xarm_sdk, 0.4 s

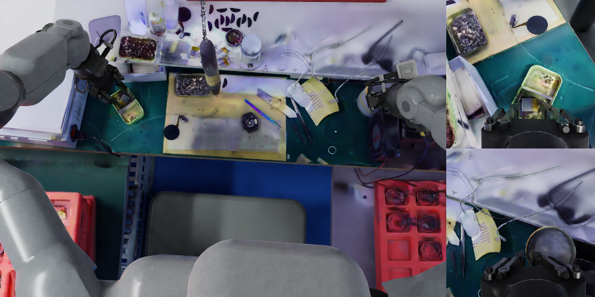R 498 -332 113, 29 11 -95, 34 -94 0, 13. L 480 306 23, -13 -28 -95, -90 43 0, 36. Camera 113 11 1328, 19 1 -98, 6 -100 0
right.set_servo_cartesian([497.8, -331.6, 112.6, -179.9, -18.1, 19.7])
right.set_gripper_position(121)
left.set_servo_cartesian([479.9, 306.1, 23.0, 180.0, -18.1, -115.2])
left.set_gripper_position(338)

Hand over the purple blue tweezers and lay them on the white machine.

right.set_servo_cartesian([498.1, -331.3, 120.9, -179.9, -18.1, 19.7])
right.set_gripper_position(130)
left.set_servo_cartesian([479.2, 305.9, 31.6, 180.0, -18.1, -115.2])
left.set_gripper_position(333)
